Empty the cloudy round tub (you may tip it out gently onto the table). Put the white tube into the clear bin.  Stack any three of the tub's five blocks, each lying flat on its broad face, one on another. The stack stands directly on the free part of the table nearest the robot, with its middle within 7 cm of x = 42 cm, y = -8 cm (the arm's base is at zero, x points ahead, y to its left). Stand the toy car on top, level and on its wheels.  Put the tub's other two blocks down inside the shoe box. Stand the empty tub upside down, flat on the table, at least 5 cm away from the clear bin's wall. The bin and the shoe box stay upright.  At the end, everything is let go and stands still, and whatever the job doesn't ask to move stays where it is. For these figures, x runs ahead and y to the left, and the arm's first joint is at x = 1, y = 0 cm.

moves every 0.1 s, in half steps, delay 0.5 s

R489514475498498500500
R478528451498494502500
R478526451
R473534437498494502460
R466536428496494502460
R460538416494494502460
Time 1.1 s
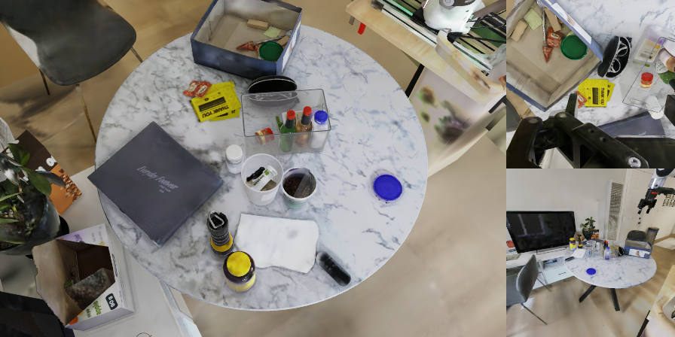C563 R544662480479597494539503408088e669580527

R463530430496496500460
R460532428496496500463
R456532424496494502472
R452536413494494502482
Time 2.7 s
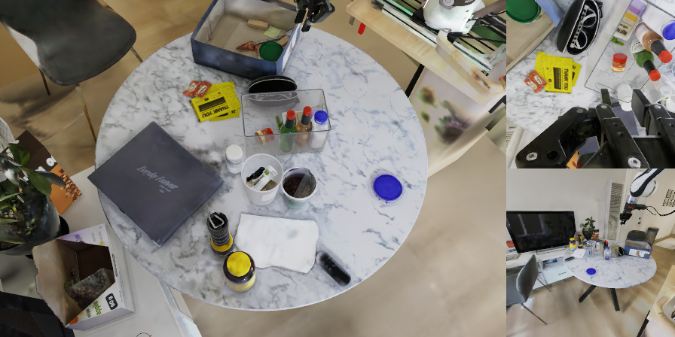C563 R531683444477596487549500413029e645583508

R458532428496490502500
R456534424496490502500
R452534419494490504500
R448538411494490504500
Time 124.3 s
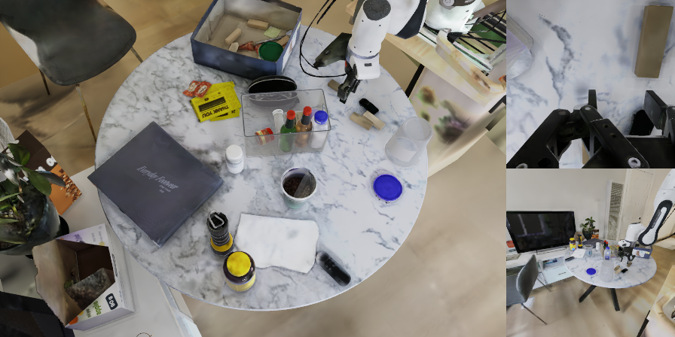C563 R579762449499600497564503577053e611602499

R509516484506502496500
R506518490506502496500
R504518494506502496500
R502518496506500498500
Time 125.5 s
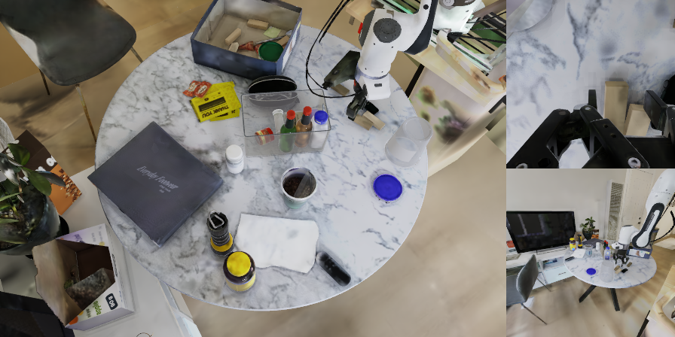C563 R584766436500600498562502578053e610606491

R500500504
hold
hold
hold
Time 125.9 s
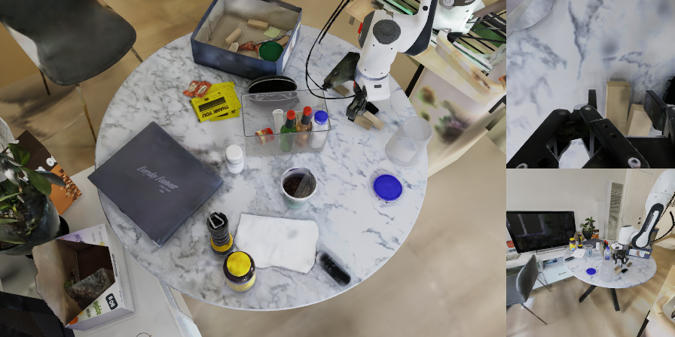C563 R584766436500600498562501578053e610607490

hold
hold
R500506498
R502514498500502500500
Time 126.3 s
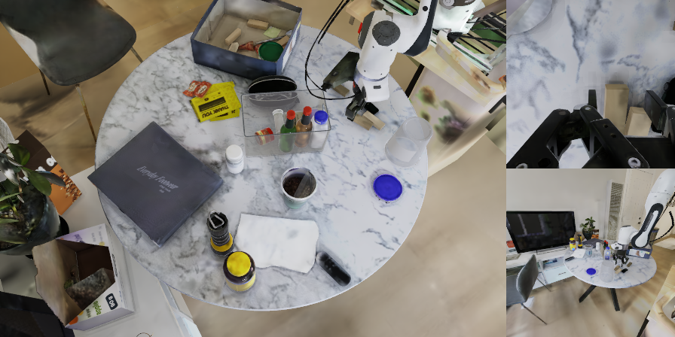C563 R584767436500600500562500578053e610607490

R502518498
R502522496
R500518494
R498516494
R496510494
R496508496
R496506496
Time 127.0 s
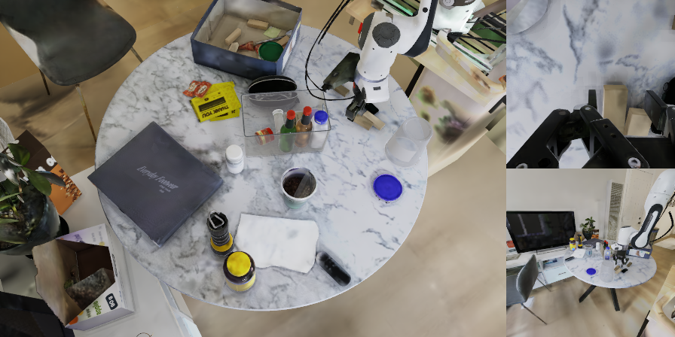C563 R584768437500600501563499578053e610607489

R496504496
R498504496
R498502494
R498502494496500502460
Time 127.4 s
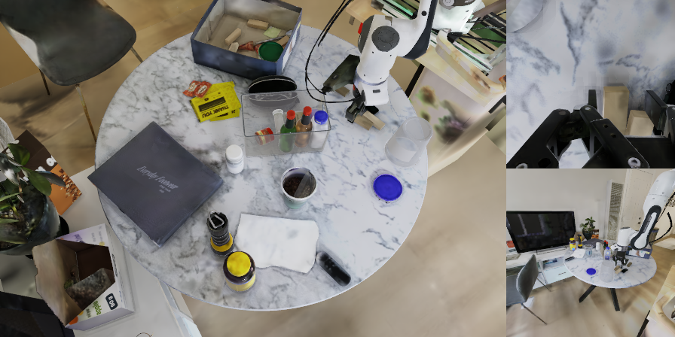C563 R585770437501600502563498577053e609609488

R498502494496500502460
R498502496496500500460
R500502498498500500460
R500500500498500500469
R500500502500500500477
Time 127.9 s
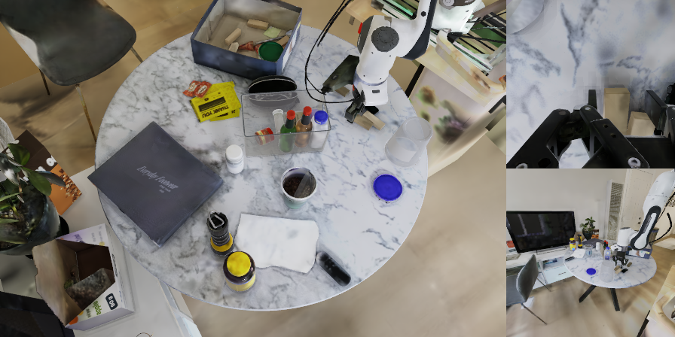C563 R584770437500600502563498578052e609609488

R500500502500500500477
R502500502500500500477
hold
hold
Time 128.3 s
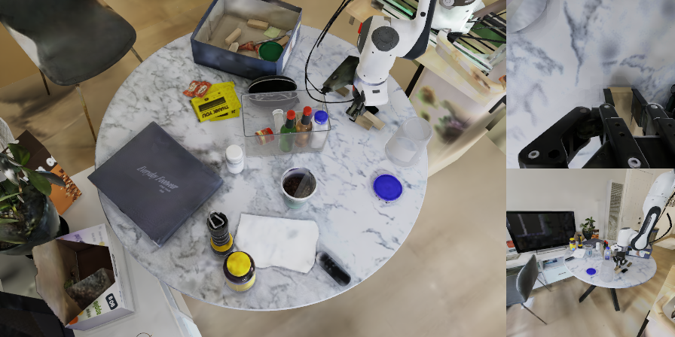C563 R584770436500600500563500578024e609609487

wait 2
R500470502
R500442504
R488430529
R479426561502502500490
R471432589
R471450603506502498490
R473464607506500496490
R475474605506500496490
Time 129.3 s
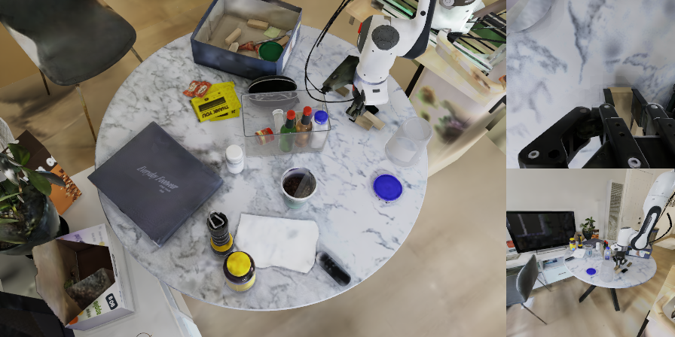C563 R584768435500600499563501577024e609608489

R486480577504498496490
R484482573
R484484569502498496490
R482484569
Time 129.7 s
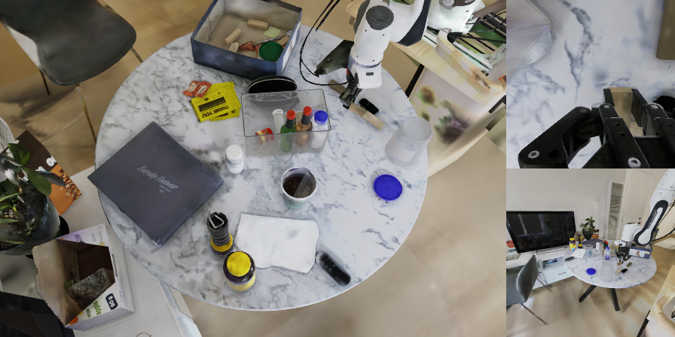C563 R577762445498600498566503575024e611603497

R483484565
R487492553502498498490
R494498540
R497504528
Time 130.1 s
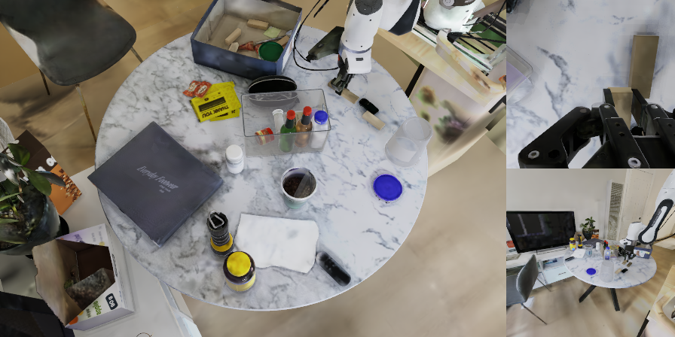C563 R573761457499600499567501574024e611601503

R499506524
R497508518
R499512512
R502514506
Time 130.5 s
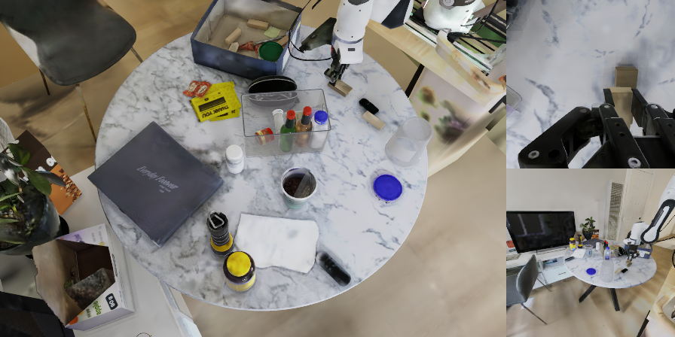C563 R569762466500600500568500574024e610601507

R500518502
R500518500
R498512498
R494508498
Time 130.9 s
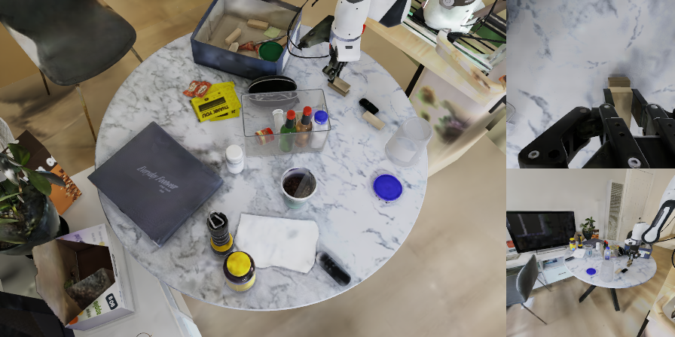C563 R568763469500600501569500573024e609601508

R492502496
R492500498
R492500498
R494500498
